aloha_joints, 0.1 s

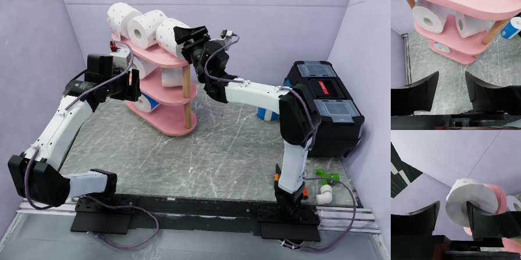R joints 51 97 81 36 32 54, 384 67 446, 91 28 31, 39 -31 -87, 64. L joints -14 48 62 -41 -1 0, 269 240 299, 88 -21 -43, -24 -97 0, 63. Camera -520 -30 884, 72 4 -69, 6 -100 0
[-0.237, 0.839, 1.076, -0.720, -0.009, 0.001, 0.73, 0.885, 1.694, 1.418, 0.623, 0.557, 0.937, 0.74]

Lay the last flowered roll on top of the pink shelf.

[-0.237, 0.839, 1.076, -0.720, -0.009, 0.001, 0.74, 0.891, 1.646, 1.360, 0.626, 0.566, 0.933, 0.74]
